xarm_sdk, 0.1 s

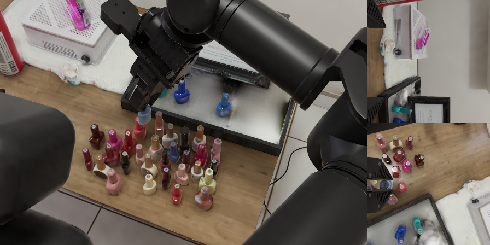R 437 6 175, 13 28 -95, 91 -42 0, 15. L 382 240 144, 96 -13 -25, -13 -99 0, 108. Camera -41 -225 871, 54 17 -83, 32 -95 2
right.set_servo_cartesian([436.8, 6.2, 174.9, -180.0, -18.2, 65.1])
right.set_gripper_position(120)
left.set_servo_cartesian([381.5, 239.5, 143.9, -179.1, -75.5, -8.4])
left.set_gripper_position(850)

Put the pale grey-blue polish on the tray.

right.set_servo_cartesian([437.9, 4.2, 173.8, -180.3, -17.9, 64.9])
right.set_gripper_position(28)
